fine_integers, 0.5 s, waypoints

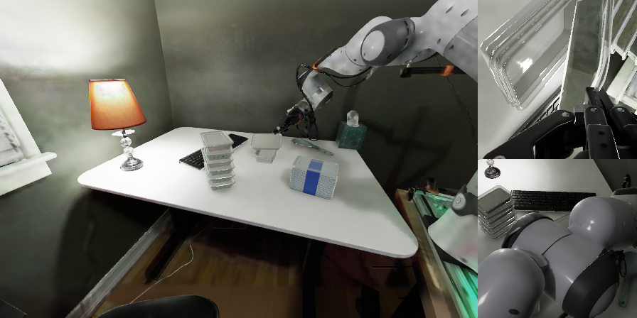R 587 -350 122, 43 78 -46, -10 55 83, 4. Camera 323 506 414, 43 -78 -45, -87 -48 0
58735,-34982,12201,1674,23609,13017,411

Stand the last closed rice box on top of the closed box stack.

60026,-26157,21064,4873,22023,12609,17
